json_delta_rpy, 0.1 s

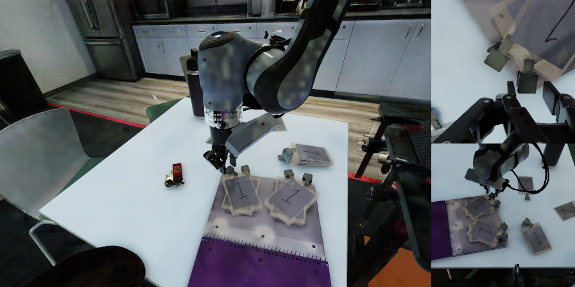R 580 142 45, 0 -7 -100, 41 91 -6, 36. Camera 403 541 467, 37 -70 -61, -91 -42 -7

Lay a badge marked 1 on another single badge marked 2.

{"arm": {"position": {"x": -0.5, "y": -0.1, "z": 0.3}, "grip": 0.37}}
